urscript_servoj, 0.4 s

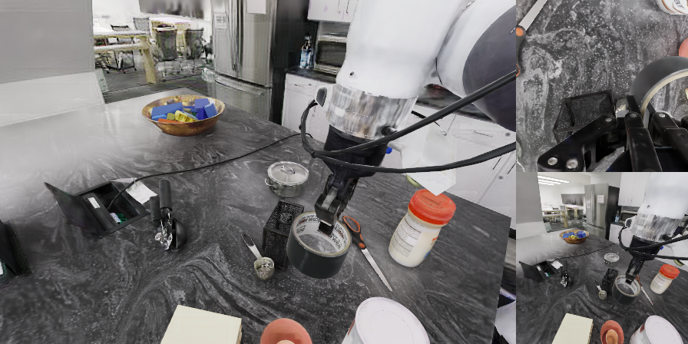R joints 4 -10 25 -123 5 117 28, 444 265 193, 4 3 -100, 2 100 3, 8. Camera 388 571 483, 44 -70 -56, -83 -55 4
servoj([0.0734, -0.1740, 0.4398, -2.1406, 0.0841, 2.0384, 0.4808])
rq_move(231)

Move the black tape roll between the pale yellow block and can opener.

servoj([0.1268, 0.3343, 0.4484, -1.5422, -0.1471, 1.8491, 0.6215])
rq_move(254)
